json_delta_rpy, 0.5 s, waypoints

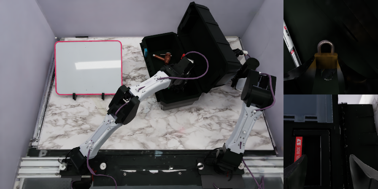R 530 -335 133, 79 61 4, -6 14 -99, 69. L 405 -151 33, 46 -35 -82, -49 -87 9, 35. Camera -157 43 956, 48 0 -88, 0 -100 0

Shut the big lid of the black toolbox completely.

{"right": {"position": {"x": 7.8, "y": 13.5, "z": 1.9}, "rotation": {"roll": -0.3, "pitch": -0.2, "yaw": 0.1}, "grip": 0.74}, "left": {"position": {"x": 0.4, "y": -1.8, "z": 1.6}, "rotation": {"roll": -0.2, "pitch": -0.1, "yaw": -0.5}, "grip": 0.53}}
